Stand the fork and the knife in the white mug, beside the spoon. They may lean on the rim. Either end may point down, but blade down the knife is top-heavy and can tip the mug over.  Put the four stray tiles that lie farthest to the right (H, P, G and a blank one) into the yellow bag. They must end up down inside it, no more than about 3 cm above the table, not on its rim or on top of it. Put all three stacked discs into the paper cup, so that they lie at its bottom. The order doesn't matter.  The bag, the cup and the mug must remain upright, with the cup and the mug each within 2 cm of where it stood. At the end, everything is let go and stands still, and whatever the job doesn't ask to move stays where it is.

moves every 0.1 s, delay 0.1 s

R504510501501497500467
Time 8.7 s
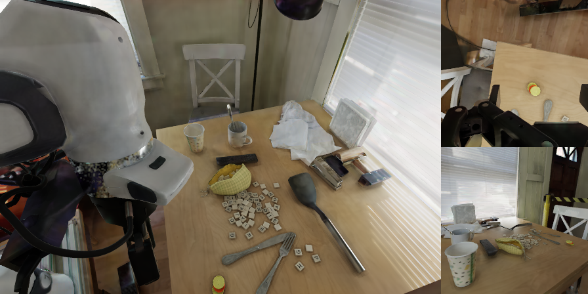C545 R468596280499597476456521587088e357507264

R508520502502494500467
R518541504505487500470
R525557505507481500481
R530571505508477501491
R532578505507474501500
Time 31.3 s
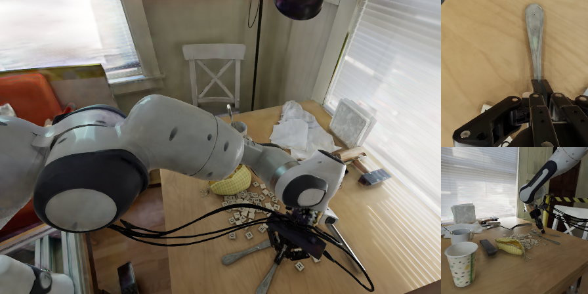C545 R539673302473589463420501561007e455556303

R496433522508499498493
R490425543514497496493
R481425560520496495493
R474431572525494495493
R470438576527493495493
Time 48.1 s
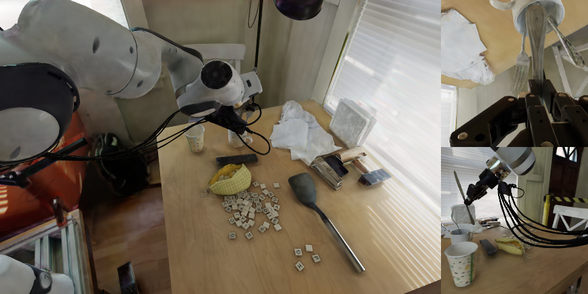C545 R520620426526569568411490544013e435529307

R508498544513495494490
R506495527508497496490
R502492516504499497490
R496489511502499498490
R493500509
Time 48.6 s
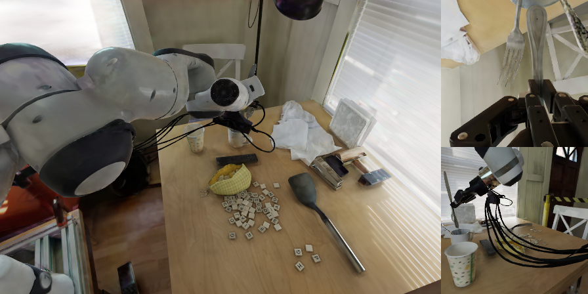C545 R523623438525558577408489538013e446543307

R491512508
R490525506
R491534503
R492536502
R492534501
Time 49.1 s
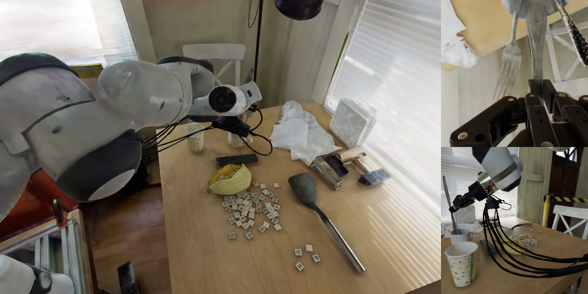C545 R522631439525558578408489538013e449548308

R492532502
R492530503
R492529504
R492529504
R493519505
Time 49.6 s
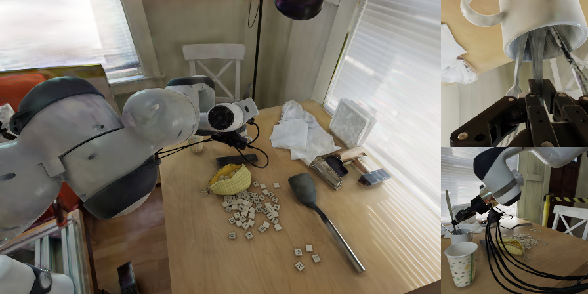C545 R520644438525558578408489538013e453556307

R494509505
R495499506
R495494506
R495493505
R495494505
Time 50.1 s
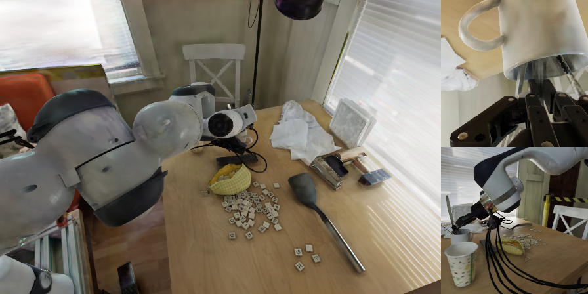C545 R520648438525557578408489538013e455561307

R495496503
R496498502
R496500501
R497500500
R497500499
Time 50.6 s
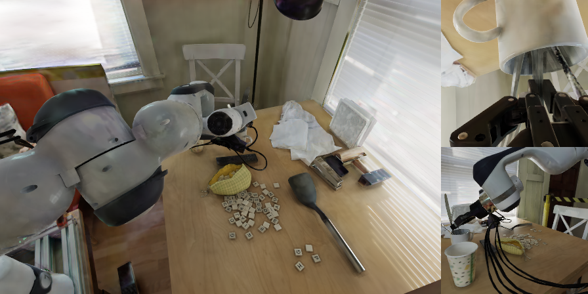C545 R519647439525557578408490537013e455561307

R498501499
R498501498
R499500498
R499500498
hold
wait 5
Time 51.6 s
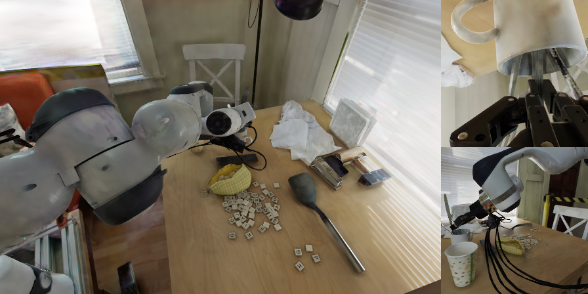C545 R519647439525557578407491537013e455560307

hold
hold
hold
hold
R500500501500500501514
R500499501500500501511
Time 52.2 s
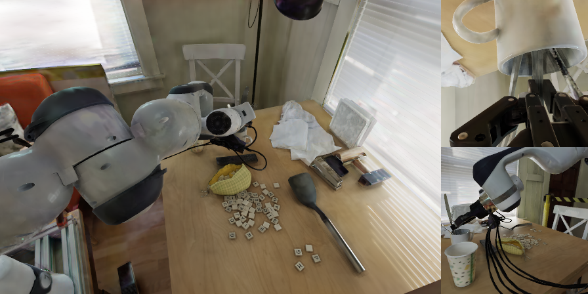C545 R519647439525557578407491537013e455560307

R500499501500500500511
hold
R496491489
R493482476
R493475455498505502500
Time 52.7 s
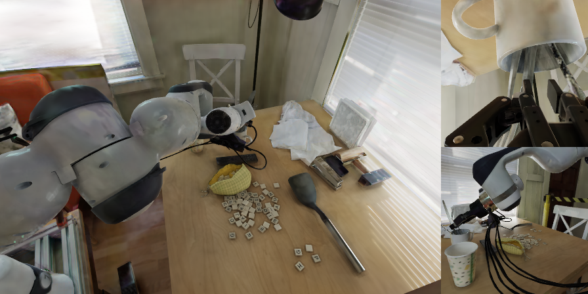C545 R519645438526557578407491537024e454557305

R494469438497509503500
R499477428493517505500
R503486425490523506500
R506494425488527507500
R508497427488530508500
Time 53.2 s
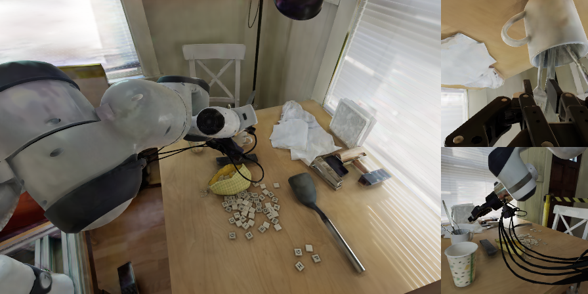C545 R523640414537565566418489557024e448542300

R510497430489531508500
R506500441490528508500
R501497457493521507500e443472544
R497505464495518508500
R494510470496515508500
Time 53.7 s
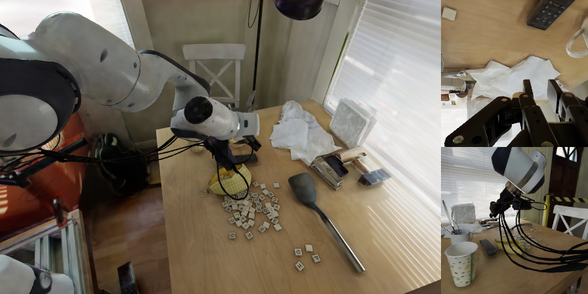C545 R531636391552574542445492583024e429528313

R495521465495516510500
R493524472494512509500
R497528463493515511513
R500531455492519513513
R505536445492524515510
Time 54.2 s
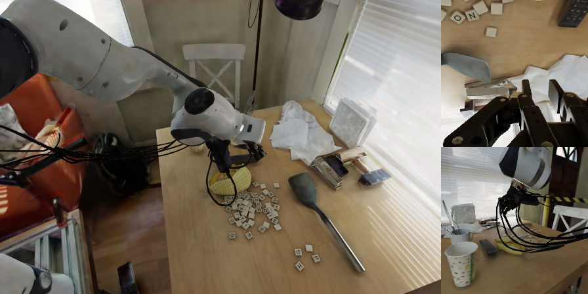C545 R534635377553580528467488594031e417525321

R509540441491526515500
R511543441491526515500
R513544442491526515500
R516545443492525516500
R518544445494525516500e528537518
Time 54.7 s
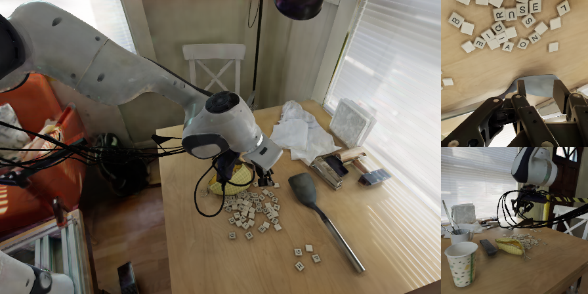C545 R539642348540591505514488598037e414529327

R520544445495525516500
R521545444497525517500
R522546443498525517500
R522546443500525517500
R522547443501525517500e556541485
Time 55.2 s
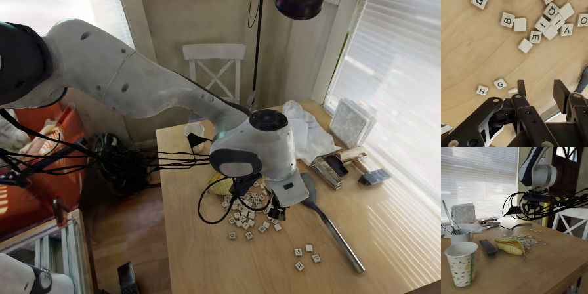C545 R546649323522597495554492584037e425536327

R521549444503525517500
R520551451505522516500
R518554457506520515500
R513562475505513512500
R509570490504507509500
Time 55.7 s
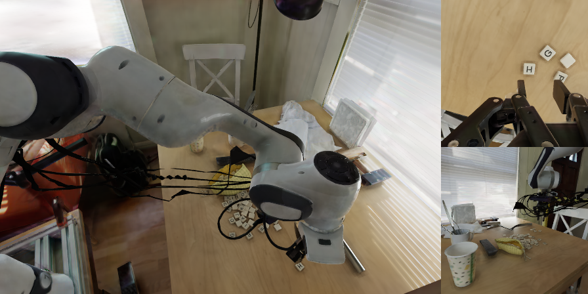C545 R553655300507600496579497561037e439544320

R503564505503501507500
R499554513501498506500
R497542516501496505500
R497534516501495504500
R496531514502495504500
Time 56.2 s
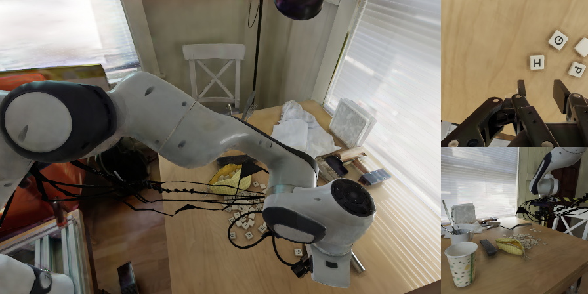C545 R556664296503600497584499555037e446551317

R495531513502495504500
R495529509502495504500
R498521504501496503500
R500511500500497502500
R501502500
